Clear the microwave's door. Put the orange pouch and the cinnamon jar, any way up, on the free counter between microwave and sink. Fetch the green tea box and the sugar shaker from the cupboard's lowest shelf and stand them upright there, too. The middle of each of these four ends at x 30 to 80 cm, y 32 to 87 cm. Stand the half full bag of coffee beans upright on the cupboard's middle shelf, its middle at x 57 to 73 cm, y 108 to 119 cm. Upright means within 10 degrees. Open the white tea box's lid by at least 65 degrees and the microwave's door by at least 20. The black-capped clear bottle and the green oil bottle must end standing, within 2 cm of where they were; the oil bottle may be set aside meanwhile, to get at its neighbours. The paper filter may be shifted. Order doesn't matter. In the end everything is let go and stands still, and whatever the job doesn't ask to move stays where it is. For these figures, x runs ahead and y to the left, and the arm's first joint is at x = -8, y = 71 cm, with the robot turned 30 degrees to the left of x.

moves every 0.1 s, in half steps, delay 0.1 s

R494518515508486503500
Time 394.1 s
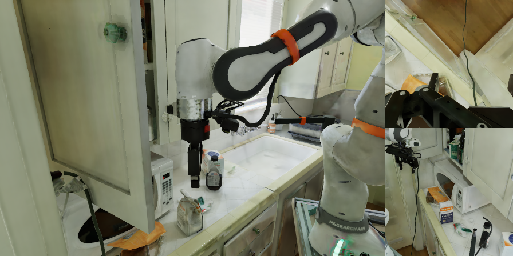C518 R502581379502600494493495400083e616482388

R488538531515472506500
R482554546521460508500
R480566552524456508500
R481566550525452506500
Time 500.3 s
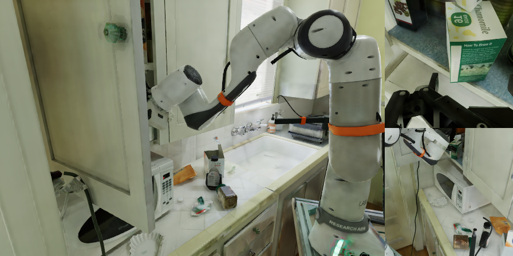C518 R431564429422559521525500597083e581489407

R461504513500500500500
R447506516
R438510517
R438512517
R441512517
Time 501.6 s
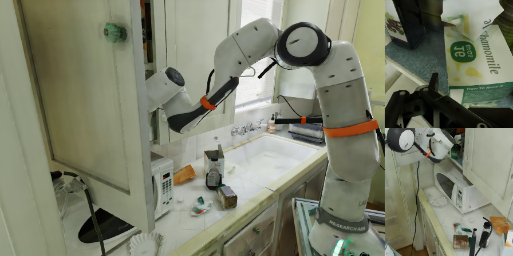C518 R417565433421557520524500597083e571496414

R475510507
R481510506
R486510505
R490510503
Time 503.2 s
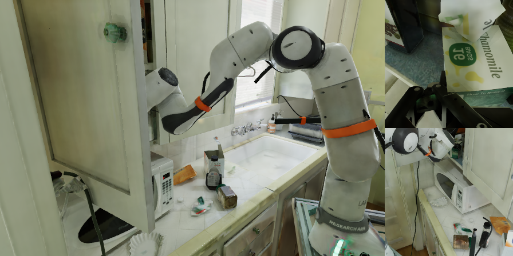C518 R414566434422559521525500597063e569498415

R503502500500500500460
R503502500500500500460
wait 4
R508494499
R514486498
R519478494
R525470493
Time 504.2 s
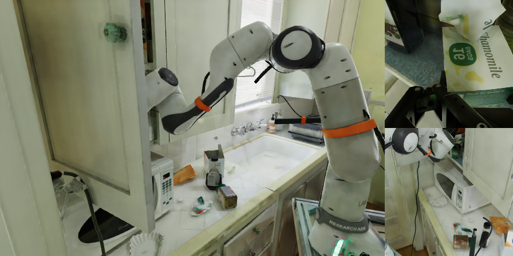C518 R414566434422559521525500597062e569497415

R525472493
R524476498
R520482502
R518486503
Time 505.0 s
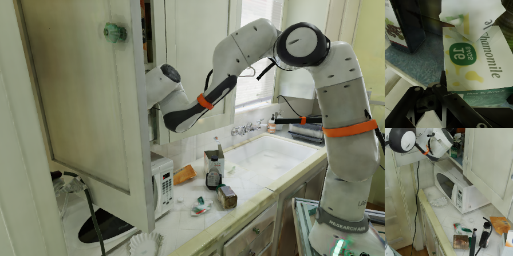C518 R416563433422559520525500597062e571496414

R507496500
hold
hold
hold
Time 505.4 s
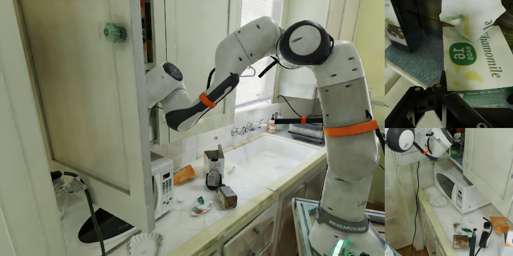C518 R417562433422559521525499597062e573495413

hold
R496500499
R496500499
R496500499
R496500499
R496500499
R496500499
R523498489
R551496478
R559496473
R583492474500502500490
R600490478500506500490
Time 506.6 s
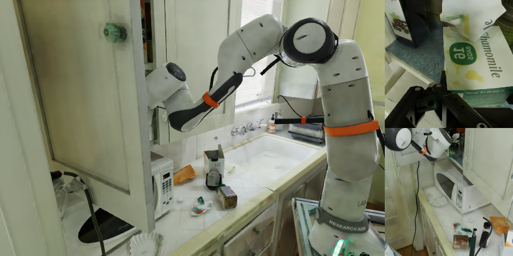C518 R422563429422559520525500597062e576492411

R598490484500508500490
R606486498502516501490
R612482509502522501490
R618480519502528501490
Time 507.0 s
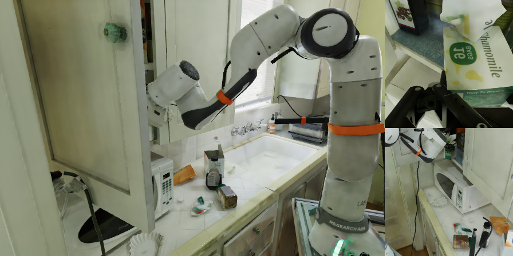C518 R433562427423560523529500596062e585487404

R595482519502524501490
R595480522502526501490
R599480527502530501490
R608480531500534500490
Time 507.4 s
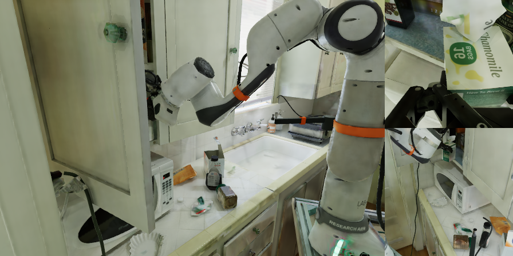C518 R445560429427560532540500592062e594484397

R590480526500528500490
R596480525500530500490
R599482527502532501490
R608484529499536502490
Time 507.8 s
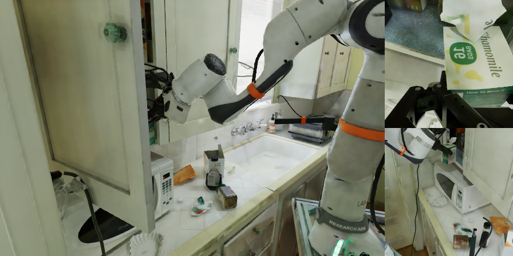C518 R455558433432561541551500586062e602482390

R586484521500528503490
R586488521499528504490
R590494526499532504490
R598498532498536503490
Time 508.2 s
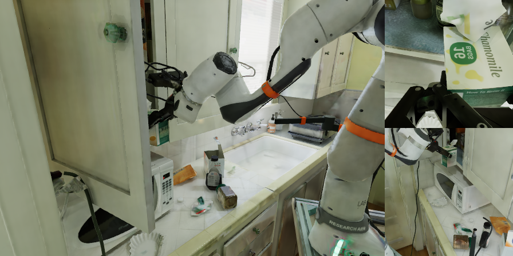C518 R469558438440561552564499577062e611482383

R578496522499528504490
R577500524499526504490
R580508529499528504490
R587514536499534504490
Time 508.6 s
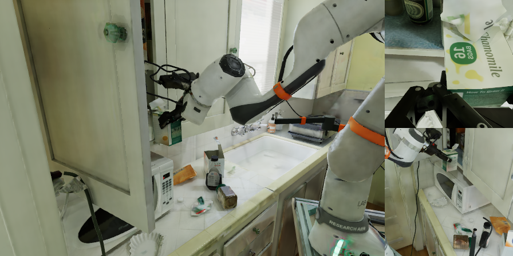C518 R480560443448561560574498567061e617483378

R569508528501526506490
R565514530501526506490
R567520537503528507490
R573528546503530507490
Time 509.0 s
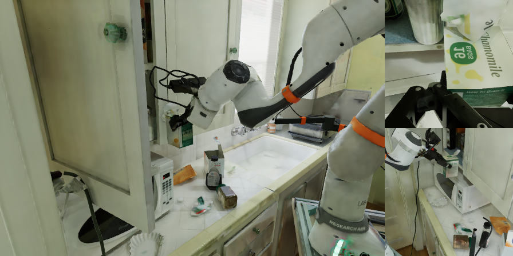C518 R489564447456562565582498557061e620484376

R556518538504524505490
R555520540505522506490
R555522543508524506490
R562530547508528506490
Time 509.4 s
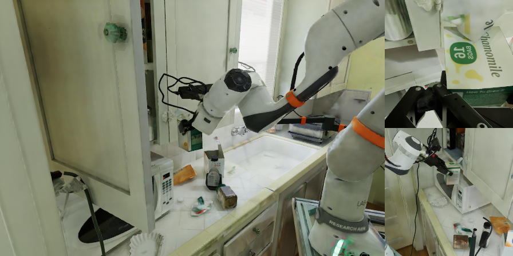C518 R499571453466562571590499544061e621484374

R547520537508522506490
R546520538508520506490
R548524542508522506490
R556532548508526506490
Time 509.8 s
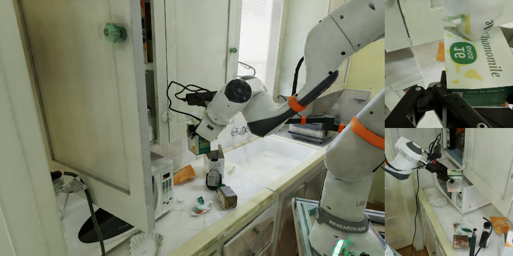C518 R508577459475561575594498533061e620484373

R542524538506520505490
R541528539506520505490
R541530542506522505490
R548538550506526505490
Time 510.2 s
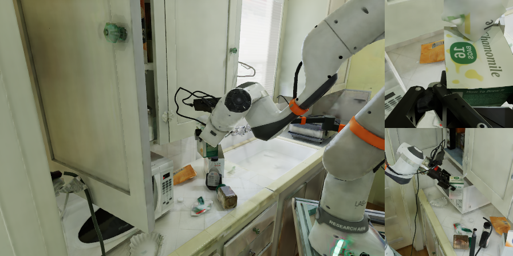C518 R517583465485560579598498521061e617484374

R535530540505520504490
R535532540505520504490
R537534544506520502490
R545540550508524503490
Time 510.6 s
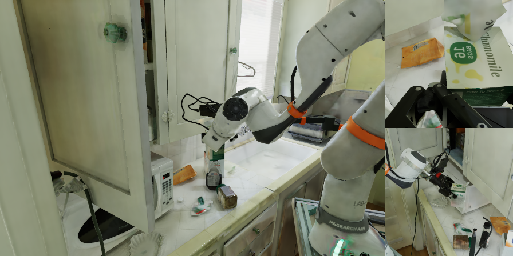C518 R525589471495560580600498508061e614483376

R532532541506518505490
R534534542505518504490
R536536546506520505490
R546540553508524503490
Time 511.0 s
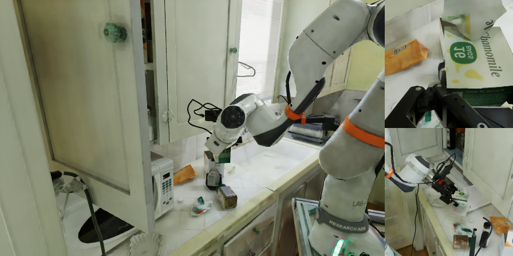C518 R534595477505559581600497496061e609482381

R531532542506518505490
R530534544505518504490
R531536550506520505490
R537540559508524503490
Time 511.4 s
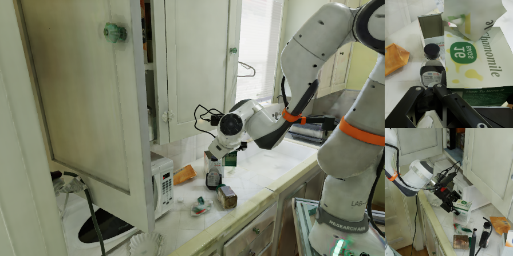C518 R543602481515558580599496484061e605482387

R522532551505518504490
R523536554505518504490
R528538557506520505490
R537544564506524505490
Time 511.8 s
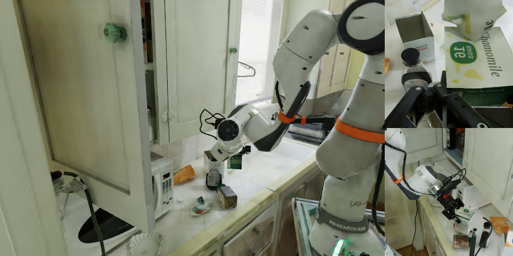C518 R551608487525557578596496472061e600482394

R524536555505518504490
R522546558504516505490
R521552560504514505490
R527562564505516504490
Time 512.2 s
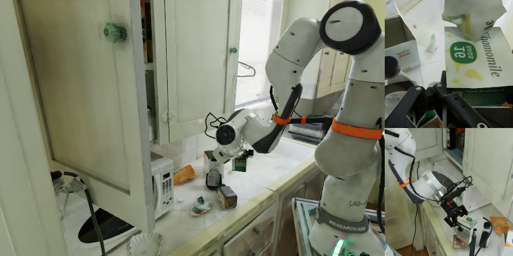C518 R557613491533557575593496463061e597484402

R517550555505512504490
R507562555504506505490
R500570554504502505490
R501582557503500507490
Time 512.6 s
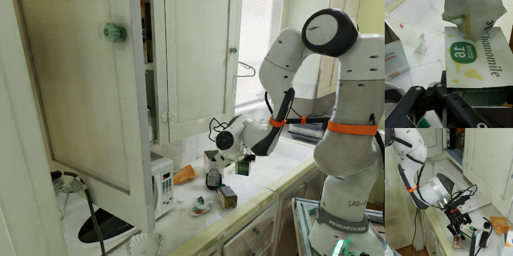C518 R563623497538557573590496456061e592487414

R496568549504500505490
R492574549503498507490
R486580549503494507490
R485590551503492507490
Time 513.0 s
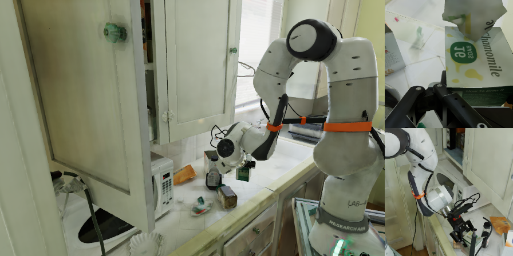C518 R564633501538558572590496456061e589492425

R487574542503494507490
R488572541503494507490
R488566541504494505490
R489560539504494505490
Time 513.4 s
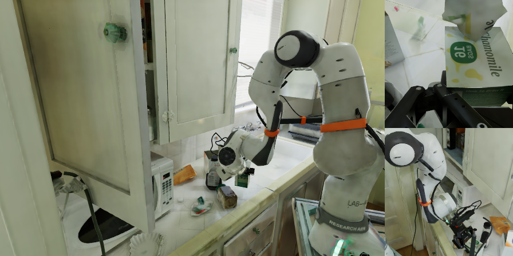C518 R564644504536559572591497458061e585498434

R490546535504496505490
R491542533504496505490
R489536532506496505490
R490532530506496505490
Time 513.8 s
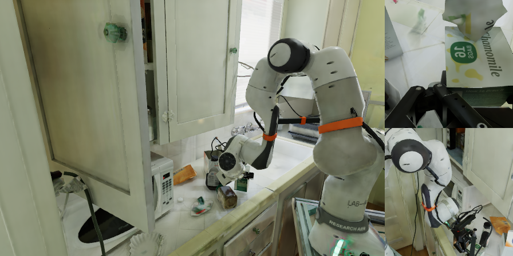C518 R565650506535560572591497458061e584502439

R493530527505496504490
R491526526505496504490
R491524526505496504490
R490522525506496505490
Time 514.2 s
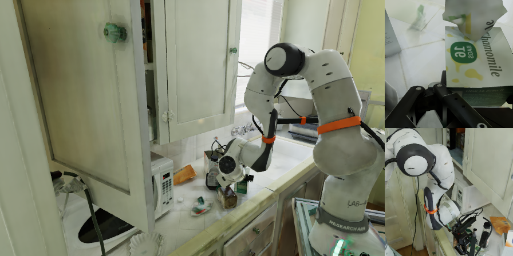C518 R565654507535560572591497458061e582505442

R491518523506496505490
R490516520506496505490
R490512520505496504490
R489510519505496504523
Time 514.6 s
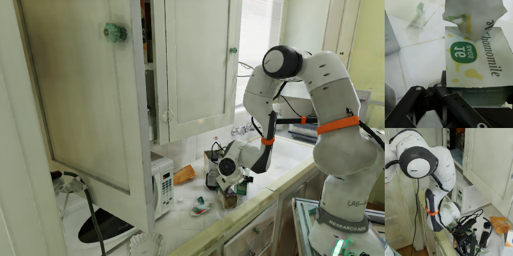C518 R565656508535560572591497458060e582507443

R490508517505496504523
R490508517505496504523
R490508517505496504517
R490506517505496504509
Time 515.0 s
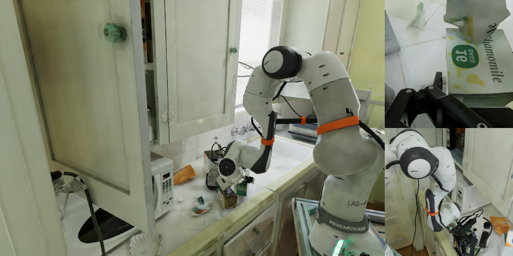C518 R565656508535560572591497458083e582507444

R492506514505496504500
R494504508
R495502504
R494500501
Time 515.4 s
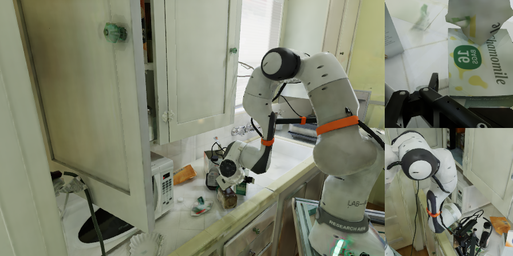C518 R564657510533559574591499459083e581508445

R496498499
hold
hold
R503498500
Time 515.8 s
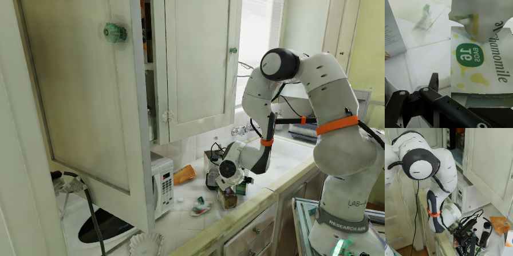C518 R563657510533559574592500460083e581508444

R503498500
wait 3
R492486474
R479472450
R480470446
R476458431
R476448421
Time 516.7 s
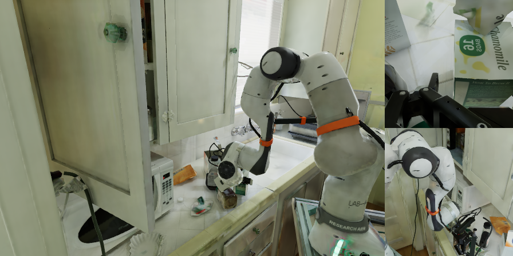C518 R560656505531559575592500461083e579507442

R483452431
R467436429500500497500
R450422429500498497500
R427404430500492497500
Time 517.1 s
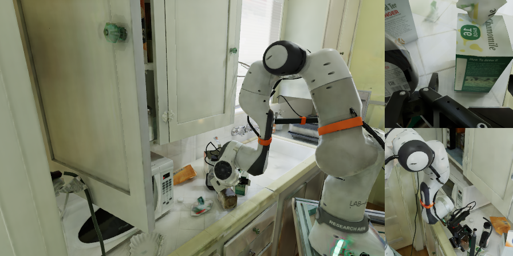C518 R553650496531559575592501461083e578502435

R411392433501488496500
R404384435501486496500
R404384438499486494500
R407386437499486494500
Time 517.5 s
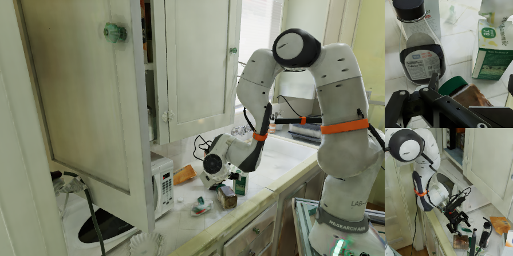C518 R537636488525558577595502468083e579496424

R406388439497486493500
R404392438496488495500
R401396436494490495500
R400400430494492495500
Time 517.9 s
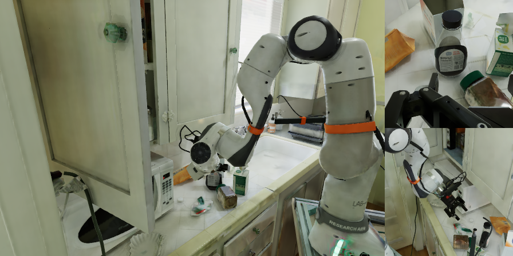C518 R521621479520559579597502475083e582490414

R400402427491492496500
R402406421488494496500
R404410418485496497500
R405414414482498497500
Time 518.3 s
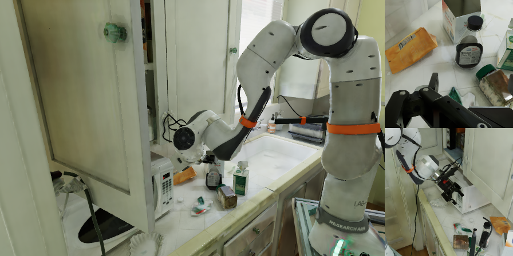C518 R505607468516561577598501478083e583488407

R405416409481500496500
R401418411481502496500
R399418414481502496500
R391420426482502497500
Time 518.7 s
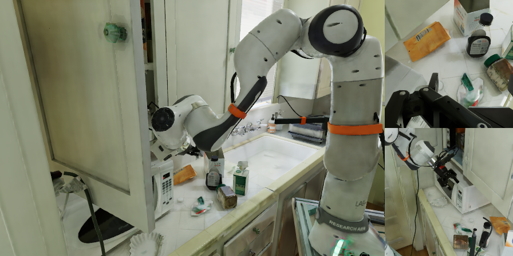C518 R491594455515565574598501478083e582488404

R383426437484502495500
R376428457487502493500
R371430470490502493500e404556530
R367432493496502492500e393568529
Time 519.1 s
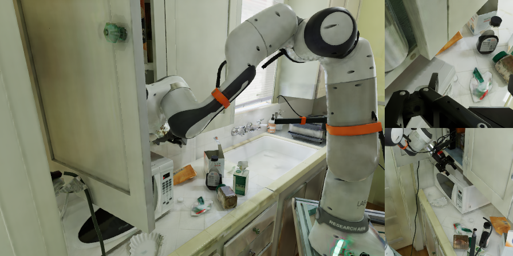C518 R474579448515566574598502478083e575492405

R364432510501502491500
R362432531509502491500
R362434541511502491500
R398464532506502492500
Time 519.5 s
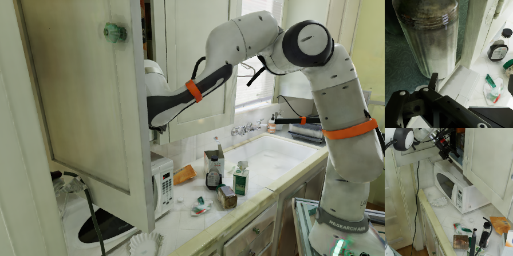C518 R456565451515560578598503479083e563500406

R436490520499502492500
R466506510495502494500
R483506507495500494500
R490502503495500494500
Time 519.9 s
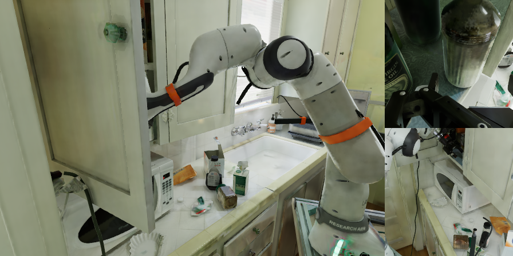C518 R449564453517559579597502477083e555507407

R493500503496498495500
R496502502
R497504500
hold
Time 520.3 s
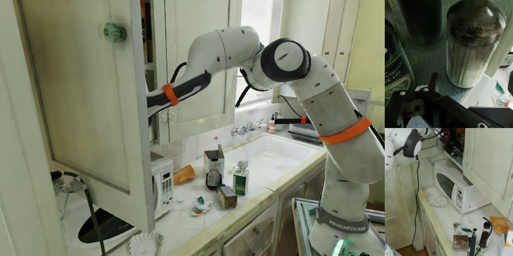C518 R448564453518560578598500478083e553508407

hold
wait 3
R506500512500498500500
R510500524500494500500
R513500534
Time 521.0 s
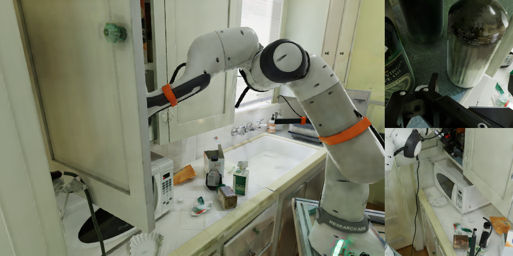C518 R448564453518560578598499478083e553509407

R512502541500494500500
R515502543
R514502542
R513500529502494501500
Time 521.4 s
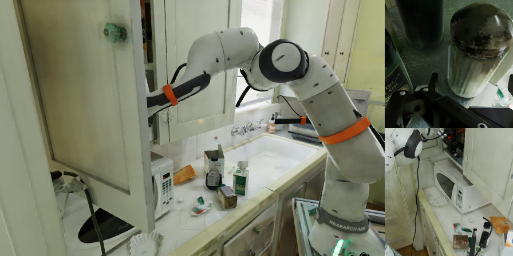C518 R449565459519560578598498478083e554508409

R513498527502494501500
R512498524503494502500
R512498524502494504500
R511498518502494504500
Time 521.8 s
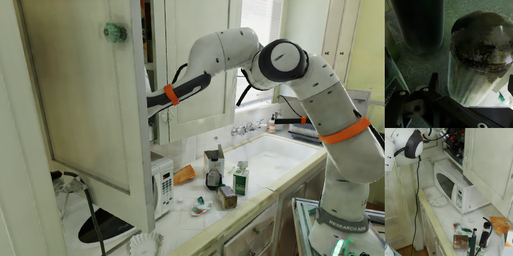C518 R449565463518560578598498478083e554508410

R511496518503494502500
R511498518502494501500
R512498521502494501500
R511498523502494501500
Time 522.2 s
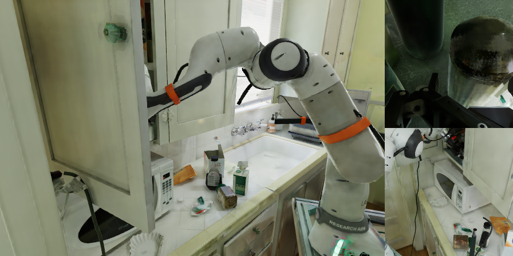C518 R450565464518560578598498478083e555508411

R510498517503494502500
R509498511503494502500
R508496506503494502500
R506496505503494502500
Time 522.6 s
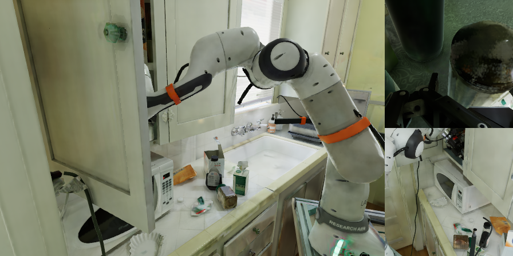C518 R450566466518560578598498478083e556507411

R506496505503494502500
R509498504
R510502503
R507506500
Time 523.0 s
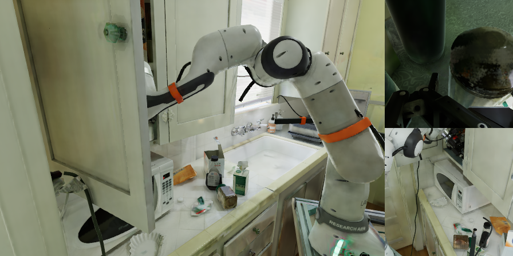C518 R451564467516560579598499481083e557506411

R502506497
R498506496
R498504496
R497502498
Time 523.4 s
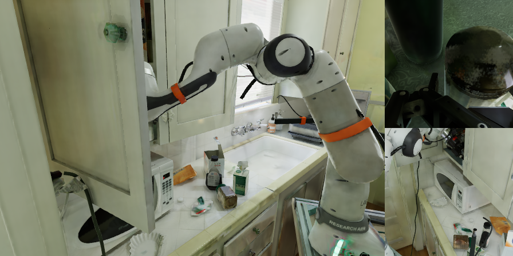C518 R452565467516559579598499481083e558505411

R497500498
hold
hold
hold
